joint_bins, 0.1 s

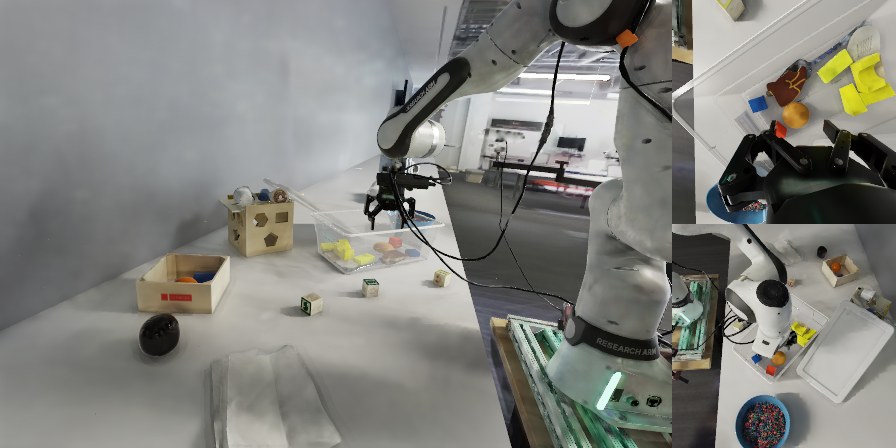R joints -3 9 -33 -128 8 135 32, 434 -316 69, 0 1 -100, 96 29 0, 82. Camera 357 616 358, 23 -93 -29, -96 -27 8

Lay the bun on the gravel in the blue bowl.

128 128 128 128 128 128 128 238
